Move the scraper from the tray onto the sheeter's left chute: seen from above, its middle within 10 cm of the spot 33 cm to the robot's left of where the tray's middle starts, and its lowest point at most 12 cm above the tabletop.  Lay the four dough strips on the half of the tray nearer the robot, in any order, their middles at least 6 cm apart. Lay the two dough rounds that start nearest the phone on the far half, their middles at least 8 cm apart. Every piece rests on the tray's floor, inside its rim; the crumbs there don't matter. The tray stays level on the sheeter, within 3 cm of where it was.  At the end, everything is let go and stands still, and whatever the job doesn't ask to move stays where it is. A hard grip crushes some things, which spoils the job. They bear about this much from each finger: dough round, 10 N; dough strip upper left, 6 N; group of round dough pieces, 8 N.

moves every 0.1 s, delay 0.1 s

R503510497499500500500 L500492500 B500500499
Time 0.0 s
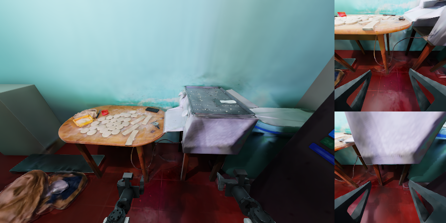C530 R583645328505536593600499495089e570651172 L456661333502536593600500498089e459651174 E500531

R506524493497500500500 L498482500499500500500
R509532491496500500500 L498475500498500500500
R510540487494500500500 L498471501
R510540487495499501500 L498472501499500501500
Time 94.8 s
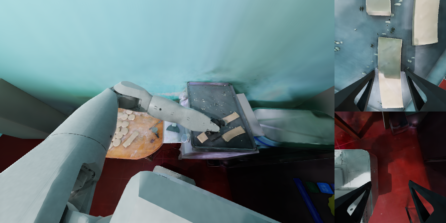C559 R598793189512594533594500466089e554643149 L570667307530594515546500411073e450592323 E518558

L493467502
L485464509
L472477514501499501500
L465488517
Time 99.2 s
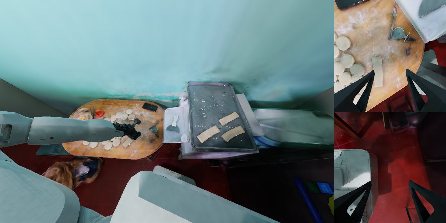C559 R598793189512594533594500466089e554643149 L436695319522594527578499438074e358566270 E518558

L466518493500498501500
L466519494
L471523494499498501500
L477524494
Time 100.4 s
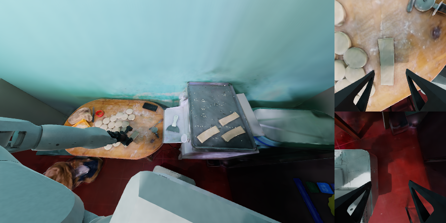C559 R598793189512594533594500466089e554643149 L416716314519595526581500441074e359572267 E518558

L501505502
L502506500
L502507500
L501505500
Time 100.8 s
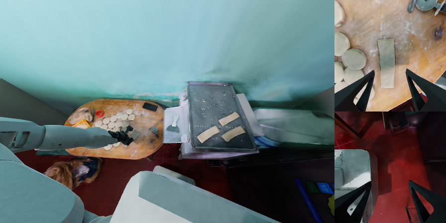C559 R598793189512594533594500466089e554643149 L417718316519594527581500441074e359574268 E518558

hold
hold
hold
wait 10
L497507503500499500490
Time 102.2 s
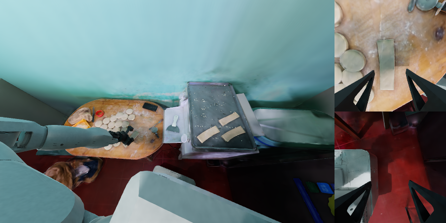C559 R598793189512594533594500466089e554643149 L417719316520594527581500441074e360576268 E518558

L495515506501499500490
L497513504501499500494
L502512500
L502512499
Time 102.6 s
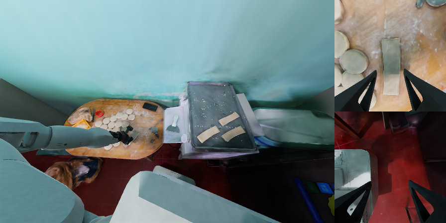C559 R598793189512594533594500466089e554643149 L415724318520594528581501442064e361579269 E518558

L501513500
L502507499
L503505499
L502506499
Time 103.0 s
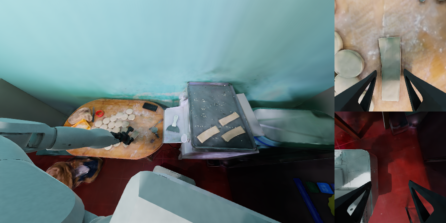C559 R598793189512594533594500466089e554643149 L415727318519594528581501442064e362581269 E518558

L501507499
L502508498
L502508498
L502505499
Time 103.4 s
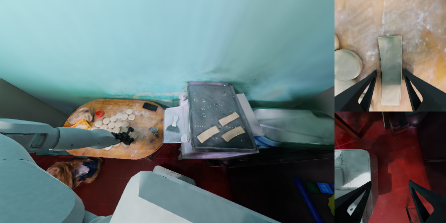C559 R598793189512594533594500466089e554643149 L415730319519594528581501442064e363583270 E518558

L502502498
L502500499
L502500499
hold
L502500499
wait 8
L501500499499500500480
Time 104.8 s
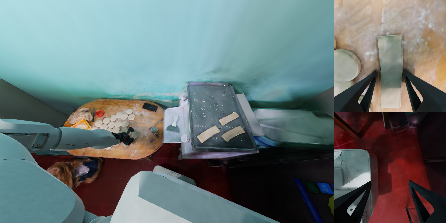C559 R598793189512594533594500466089e554643149 L415731318519594528581501442064e364584270 E518558

L501500499499500500480
L503499499499500499491
L503500498
L503500498
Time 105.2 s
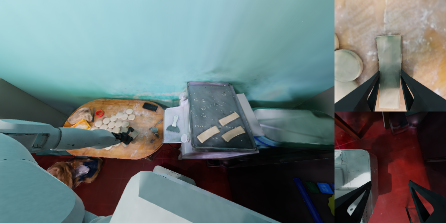C559 R598793189512594533594500466089e554643149 L414731319519594529581502442045e364584270 E518558

L503500498
L503492498
L504485498
L501477499
L492472504
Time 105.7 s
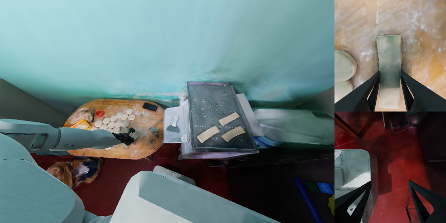C559 R598793189512594533594500466089e554643149 L418729316521594526581498441045e363583270 E518558

L488471506
L489472508
L493482507
L494491506
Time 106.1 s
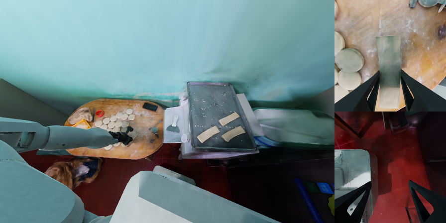C559 R598793189512594533594500466089e554643149 L416721316521594526581498441045e360576268 E518558

L494495504
L495496504
L494496504
L495496504
L496497503
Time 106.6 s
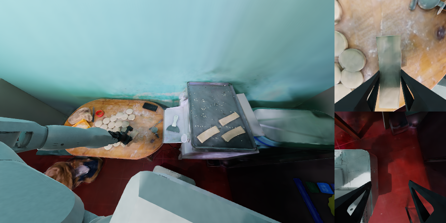C559 R598793189512594533594500466089e554643149 L416720317520594527581499441045e360575268 E518558

L498497502
hold
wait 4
L509492502
L518485503500501500500
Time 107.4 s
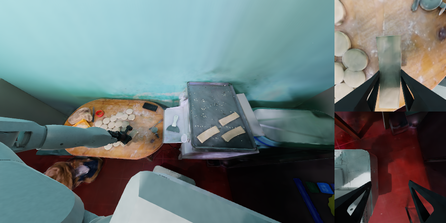C559 R598793189512594533594500466089e554643149 L415719317519594527581500442045e359574268 E518558

L534474507501502499500
L541467509501503499500
L547463509500504499500
L547462509500504499500
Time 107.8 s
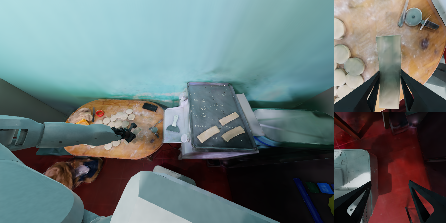C559 R598793189512594533594500466089e554643149 L428709319520594526580500439045e359573269 E518558

L547462509500504499500
L548462508500505499500
L548463509501505499500
L550463509501505499500
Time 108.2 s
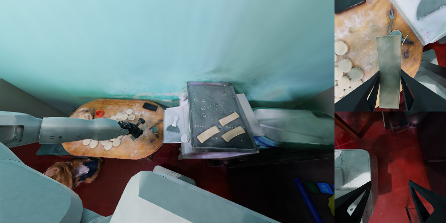C559 R598793189512594533594500466089e554643149 L445694323521594525576501435045e360572272 E518558

L552463507500506499500
L553463507500506498500
L552462509500506498500
L551463508500507499500e515519515
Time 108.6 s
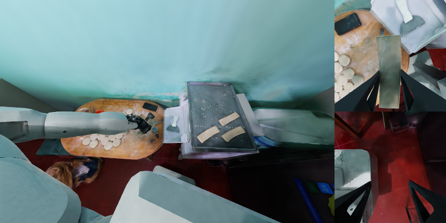C559 R598793189512594533594500466089e554643149 L466678326523595523571500429045e365576278 E518558

L547467507500506499500e516519515
L542476501500505498500
L535485494497505499500
L535481503500504499500
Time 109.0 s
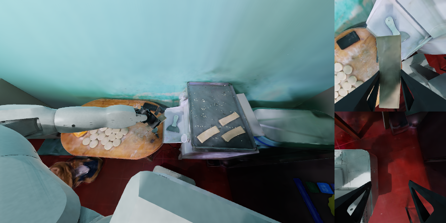C559 R598793189512594533594500466089e554643149 L480668328525594522566500425045e370581283 E518558

L537479507501504499500
L538480505501504499500
L539483503500504498500e523507525
L539485503500505498500e525504527
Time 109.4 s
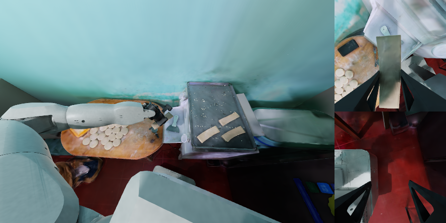C559 R598793189512594533594500466089e554643149 L494661330526594521562500422045e378587290 E518558

L541484507500504499500e528503530
L543483511501504499500
L544486508501504499500
L541491505501504499500
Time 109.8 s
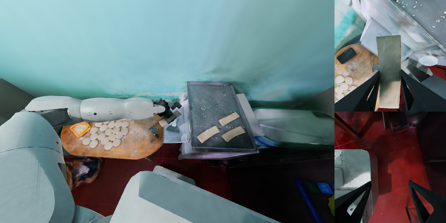C559 R598793189512594533594500466089e554643149 L506656332527594520559500419045e387588299 E518558

L540495501500504499500e532499527
L540496501500504499500e533493529
L543493507501504499500e536492531
L547489513502503498500
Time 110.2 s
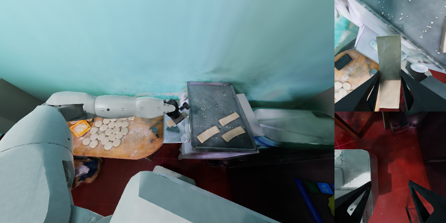C559 R598793189512594533594500466089e554643149 L519657331527595516555499416045e398590306 E518558

L546492507501503498500
L542498502500503499500
L540502500500504500500e538490523
L540501500500504500500e539484525
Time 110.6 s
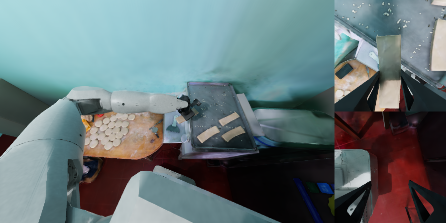C559 R598793189512594533594500466089e554643149 L536656333528594517551500414045e414590316 E518558

L544494506501503499500e541483525
L547488511502502498500
L545493506501503499500
L540500500500503500500e540489515
